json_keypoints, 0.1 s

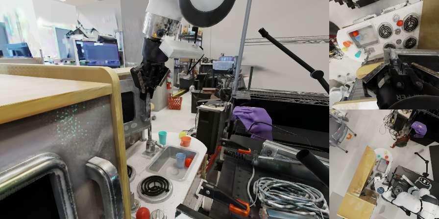R 572 55 425, 29 -6 -95, 21 98 1, 23. Camera 283 470 537, 46 -84 -30, -88 -48 0
{"arm": {"points": [537.0, 61.6, 539.3, 567.5, 33.7, 424.6, 576.6, 76.1, 424.8]}}

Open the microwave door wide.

{"arm": {"points": [507.4, 82.5, 544.4, 530.2, 62.3, 427.9, 537.8, 81.3, 427.9]}}
